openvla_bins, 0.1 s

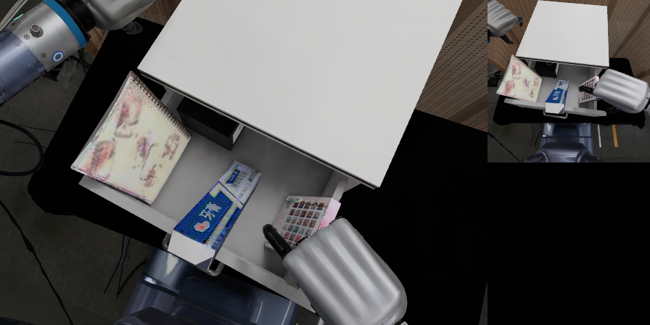R 68 130 425, -36 30 88, -53 -85 8, 94, tips -12 79 135, -17 157 142, -21 85 84, -35 80 71, -51 87 61. L -133 -232 501, 3 -16 99, 71 -69 -14, 73, tips -17 90 128, -10 149 138, 6 84 83, 22 84 71, 39 90 64. Camera 1050, 0 -24 -97

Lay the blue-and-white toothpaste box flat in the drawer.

122 122 131 125 126 122 238 128 128 128 128 128 128 128 128 128 128 128 128 128 128 128 131 131 126 127 126 132 170 128 129 127 128 127 128 128 128 128 128 128 128 128 128 128
